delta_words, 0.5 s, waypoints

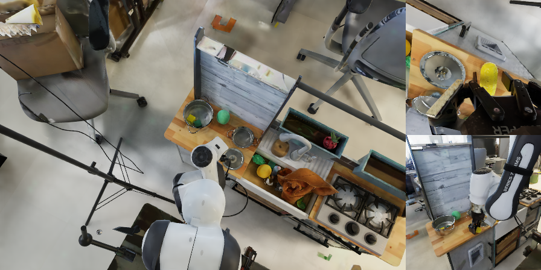R 29 1289 259, 10 98 19, -99 8 7, 54. Camera 1311, 0 96 27, 100 0 0

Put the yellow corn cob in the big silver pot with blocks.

R right 1 down 3 away 5 ccw 1 close 54
